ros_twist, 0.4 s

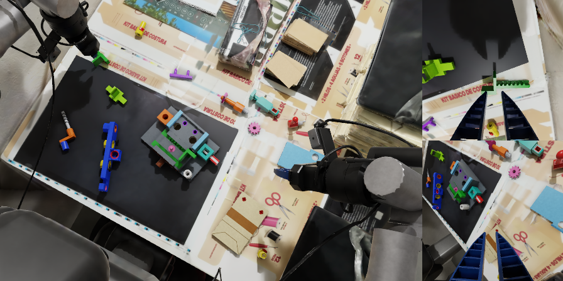R 388 -277 187, -4 57 -82, 48 -71 -51, 16. L 490 361 76, -1 1 -100, 33 94 1, 23. Camera 229 -168 971, 19 10 -98, 44 -90 0

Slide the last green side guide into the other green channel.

right_twist: {linear: {x: 0.000, y: 0.000, z: 0.000}, angular: {x: 0.00, y: 0.00, z: 0.00}}
right_gripper: {position: 0.015}
left_twist: {linear: {x: -0.006, y: 0.006, z: -0.070}, angular: {x: 0.00, y: 0.00, z: 0.00}}
left_gripper: {position: 0.022}
